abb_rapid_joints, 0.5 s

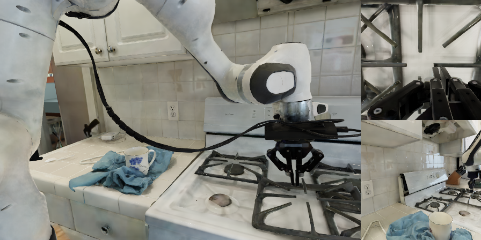R joints -25 19 -6 -114 -1 138 -47, 533 -332 85, 5 -9 -99, -30 95 -10, 3. Camera -29 -453 377, 72 66 -22, 67 -74 -6
MoveAbsJ [-25.1,18.7,-6.4,-114.2,-1.4,138.2,-46.6], vmax, fine, tool0;
g_MoveTo 3.2;

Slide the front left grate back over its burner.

MoveAbsJ [-26.4,22.4,-6.4,-109.4,-0.8,137.0,-48.8], vmax, fine, tool0;
g_MoveTo 18.2;
